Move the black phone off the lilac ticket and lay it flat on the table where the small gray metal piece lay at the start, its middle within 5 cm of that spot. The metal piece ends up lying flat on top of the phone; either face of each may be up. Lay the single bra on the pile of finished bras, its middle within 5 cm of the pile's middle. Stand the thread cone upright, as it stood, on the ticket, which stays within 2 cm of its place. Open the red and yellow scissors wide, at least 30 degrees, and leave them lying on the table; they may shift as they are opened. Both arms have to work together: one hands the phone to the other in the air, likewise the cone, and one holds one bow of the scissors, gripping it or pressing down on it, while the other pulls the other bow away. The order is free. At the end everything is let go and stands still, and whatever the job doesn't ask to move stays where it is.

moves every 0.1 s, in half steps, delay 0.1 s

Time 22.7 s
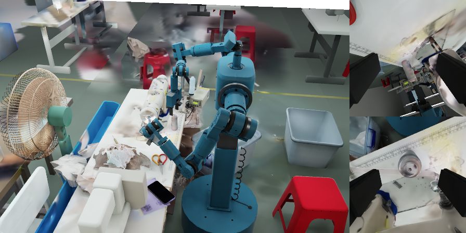C534 R502791690500600499451500413073e515725763 L477802628520569570417475549069e520787547

L561516476491498453500e494500477
Re497478505 L537514480493498469500
Re497480505 L517506491498498484500
L504502499
hold
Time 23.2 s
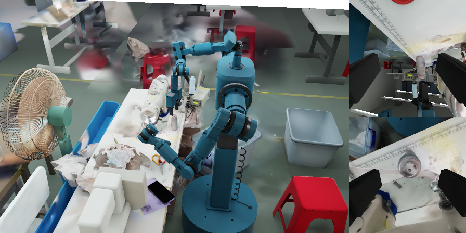C534 R502792690500600500451500413073e514724763 L487804624537564567413500548069e520786545

hold
hold
R502516500
R502532498
R504542497
R506546497
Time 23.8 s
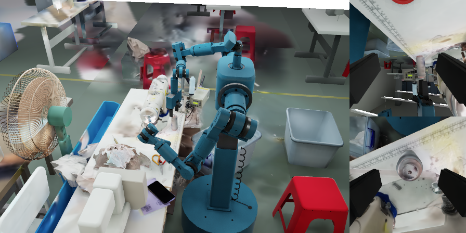C534 R502797690500600500451499413073e515726763 L487804624537564567413500549069e520786545

R504534497
R502522498
R502510500500500500460e498494500
R502502500500500500460e498488502
R500500502500500500460
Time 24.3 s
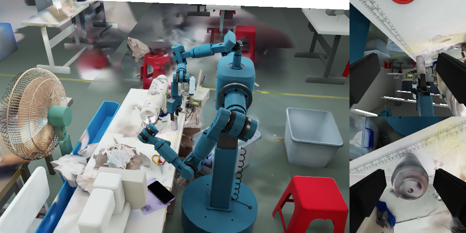C534 R503802689500600500451499413045e516729763 L487804624537564567413500549069e520786545

R500500500500500500460
R498500500500500500460
R500500500500500500460
R500500500500500500460
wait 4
R499484496500498500490
R499466492500494500490
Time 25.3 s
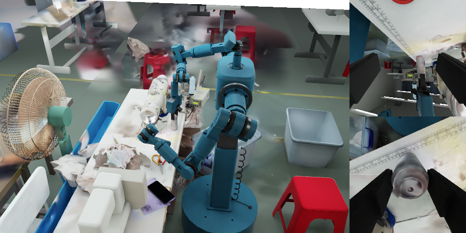C534 R503801689500600499452500412041e514727759 L487804624537564567413500549069e520786545

R493462465500476500490
R489462439500462502490
R484466409500446502490
R481474390502432500490
R482482383500430500490
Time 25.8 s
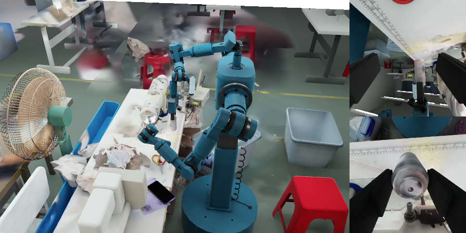C534 R499792668500600500500500400041e509721742 L487804624537564567413500549069e520786545

R486488381500426500490
R487492389500418500490
R488496399498414500490
R490498423500416500490
R493498440500416500490
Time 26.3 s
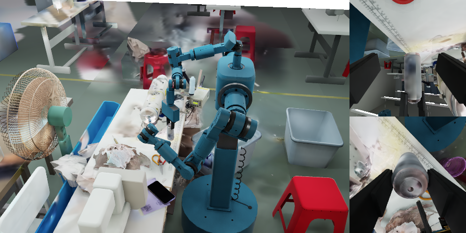C534 R496790643500600500567500426041e506717719 L487804624537564567413500549069e520786545

R496498464500440500490
R497496482500464500490e503506479
R499498492500482500490e502510490
hold
hold
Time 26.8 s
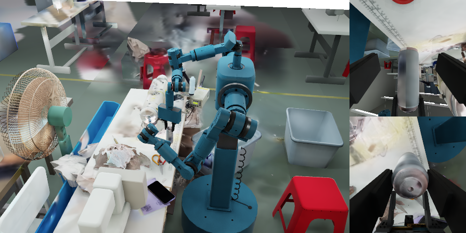C534 R495790638500600500588500452041e507716712 L487804624537564567413500549069e520787545

hold
L511500521
L525502543
L530502550
L530502550e505504507
L525500545e499502496
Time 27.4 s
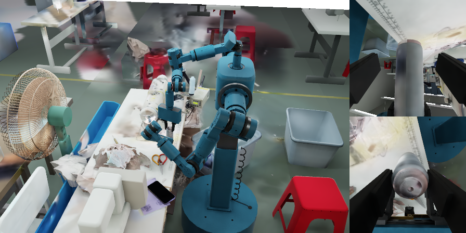C534 R495790638500600500587500452041e507716712 L492804635537564567412500548069e522787549

L522502535
L516500526
L511500517
L505500507500500500460e489498483
L502500502500500500460e489498479
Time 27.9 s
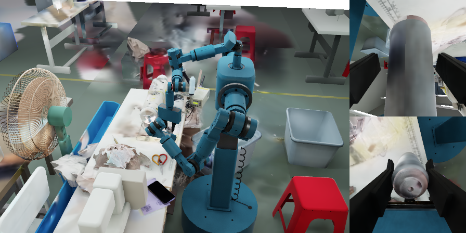C534 R495790638500600500587500452041e507716712 L497805641538564567413501549056e523788550

L500504498500500502460
L500500500500500500460
L500500500500500500460
L498500500500500502460
hold
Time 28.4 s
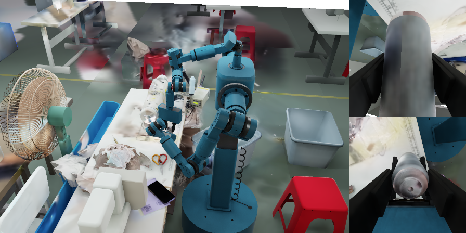C534 R495790638500600499588500452041e507716712 L496805640537564567412501548044e522788549

hold
hold
hold
R500500500500500500522
R500500500500500500522
R500500500500500500517
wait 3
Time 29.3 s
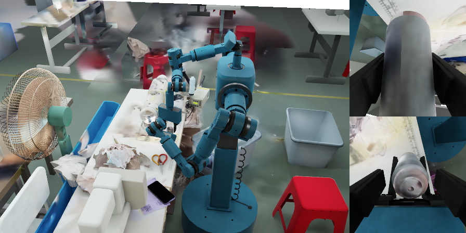C534 R495790638500600499588500452062e507715712 L496805640537564567413500549044e520786548

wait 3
R498470500
R500442500
R498446498 L489500465502526500490
R498460498 L477502429502552502490e405442458
R498480498 L459500403501562506490e387418461
R500494500 L457496389499570506490
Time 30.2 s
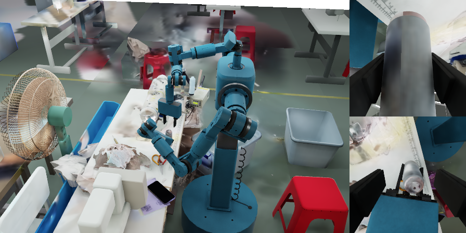C534 R495779638500600499588500452062e506710711 L492805624560564548440497580044e505774545

L454492386497570505490
L456490387497568505490
L454488388497568505490
L456486387494568503490
L457488389494566503490
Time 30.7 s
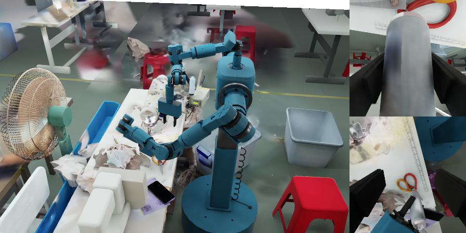C534 R495779638500600499588500452062e506709711 L481803591574567499504497600044e486751547

L454490388494564503490
L455494390494566503490
L453498390494568501490
L447506393494568501490
L445512395494568499490
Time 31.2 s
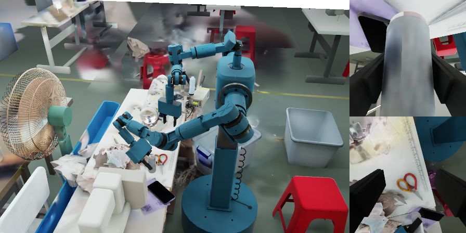C534 R495779638500600499588500452062e506709711 L468803564559567456559501580044e481742550

L444522399495566497490e510536472
L441530404497566496490e516550459
L457540432499550496490
L468544450497536496490
L484538472498520498490
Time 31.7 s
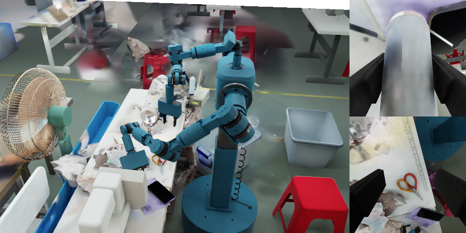C534 R495779638500600499588500452062e506709711 L454811542529565430592499538044e483748544

L497530490e520534509
L500518498e521534515
L505512503
L502506502
hold
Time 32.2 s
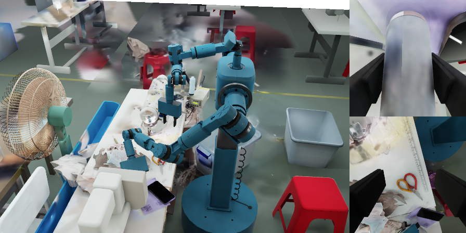C534 R495779638500600499588500452062e506710712 L454816541528564429593500536044e486753544

hold
hold
R499508494498502502500 L500500500500500500523
R498516490495502507500 L500500500500500500523
R498520490493502509492 L500500500500500500518
R498520490493504509492 Le514520510
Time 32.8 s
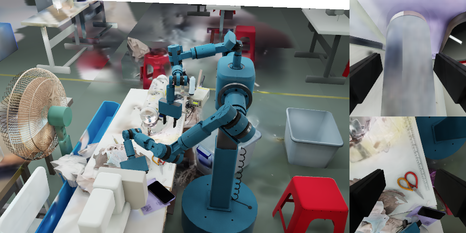C534 R494781636495600496587502450058e506711712 L454816541528564429593500536066e486753546

R500522488494504511492 L495486517e512512528
R500522488492504511494 L491474536
R500522488491504509492 L484458543
R500522488493504509493 L481454549
R500520486491504509491 L497456561504490497500
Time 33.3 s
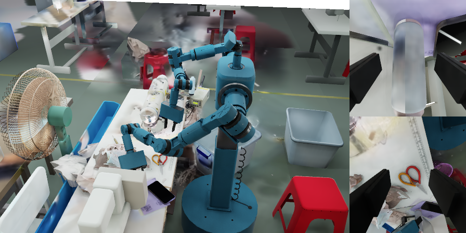C534 R494787633485598489584507446046e506716715 L451808549528564429593500536066e485748555

R500520486489506508493 L515458569508480497500
R500522488491506507492 L541462583513462494500
R500522486491504509493 L563466595519448491500
R500520486489504508491 L574466598517442489493
R502520486489504508493e509540507 L578468601518440487493
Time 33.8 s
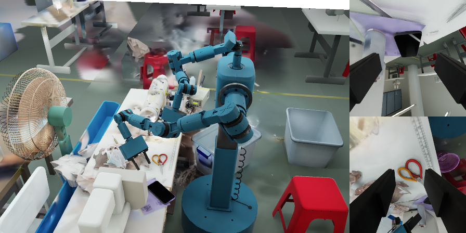C534 R493792628476595480580508441033e507723717 L463799573556570455571489570063e485738567

R502522486489506508491e509544505 L582470597516438483491
R503522483489506506492 L583472592513434482493
R500520484489504506490 L576482575503428483487
R500520486489504506492 L572492560493424481489e554608471
R500520486489504506490 L554516536482422489484e561608462
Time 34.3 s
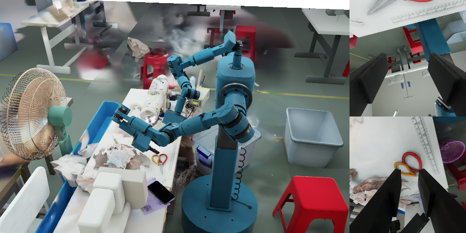C534 R493797624468590472576507436019e510733719 L484790598579561506508480598047e493753564

R500520484489504506492 L534540511473420494487
R500520486489506506493e517546507 L519556507474420500489
R502520486487504506495e520548509 L507566509473420506493
R502522486486504504491 L504570516475418508500e595590471
R498522488488504504493 L505570521481418509500e606588467
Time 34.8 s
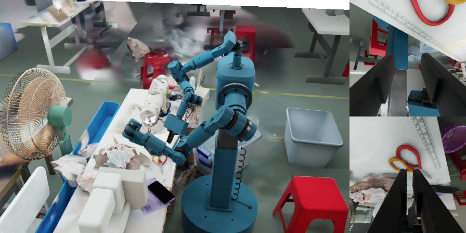C534 R493802620462584462573503432000e513743722 L488803603556570545436502577031e514777559

R498522486488502504500 L507568519483422511500
R498520486488502504500 L510562527487426510500
R499514492492502503500 L509548517491446505500e596546493
R499510496494500503500e499498508 L509534509494464503500e563532474
R500506498e495492505 L503524493494482501500
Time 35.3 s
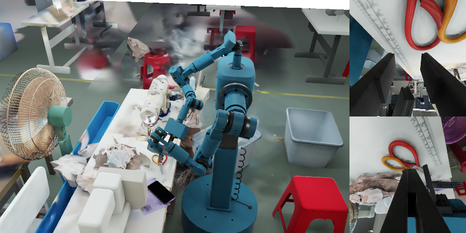C534 R493807616458579455572499431000e516749724 L489815611519578560405500530031e537792557

L502514488498494498500
L496508486
L496508486
L496508488
L498510488
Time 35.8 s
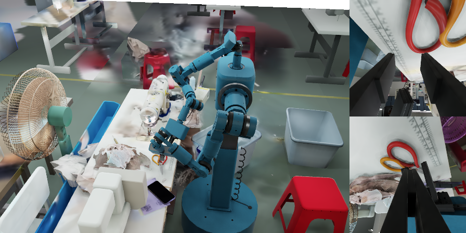C534 R492807616458579455572499431000e516748724 L489816610518578560404500529031e540794555

L499506492
L497502496
hold
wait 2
L500512498498498500500
L502524498498494502500
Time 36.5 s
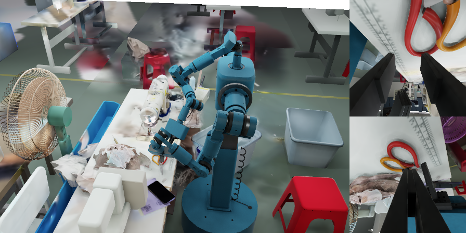C534 R492807616458579455572499431000e516748724 L489818609516579560404500526030e541795553

L502526500500494500500e514514459
L502524500500496500500e507512450
L501524494
L502520498
L502512500
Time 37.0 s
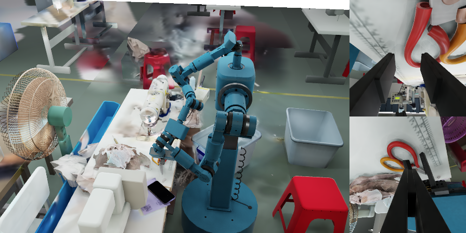C534 R492807616458579455572499431000e516748724 L489824610514578560403500524030e543796547

L500508500e493502465
L500504498500500500470e491502465
L501504494498500500470
L500502500500500498483
L500500500500500498493
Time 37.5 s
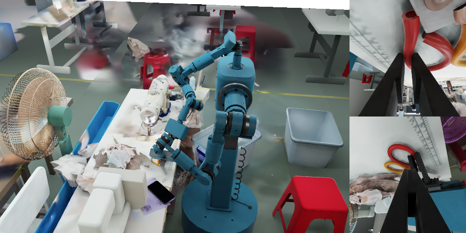C534 R492807616458579455572499431000e516748724 L489825610515579560403500524008e543797544

L500500500500500500493
L500500500500500500493
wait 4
L504496497500508500494
L505494495500516500493
R496504499500494502500 L508496489500532500494
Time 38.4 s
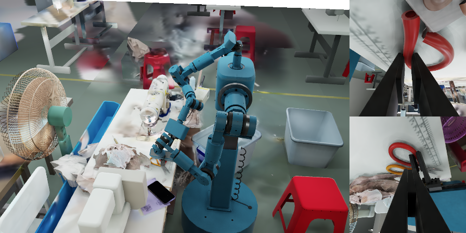C534 R492807616458579455572499431000e516748725 L490824609519578559404501529008e539795542

R491508497501490504500 L510496484500544500493e436478465
R488512500501486504500e490480512 L507498479498548500494e430474466
R488514498501484504500e490480514 L508500474498550502494
R486514500501484506500 L504498475500550502494
R488516500501484506500 L504500475500550500494
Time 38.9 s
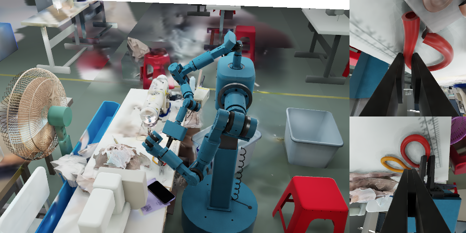C534 R490810615461577449581502442000e514745728 L494824604543578544428500570008e523789537

R488516500501484506500 L502500473498550500494
R488514498501484506500 L500498472500552500494
R486514498501484506500 L498498472500552500494
R488516498501484506500 L496498472498550500494
R488516500501486506500 L494500477500542500494
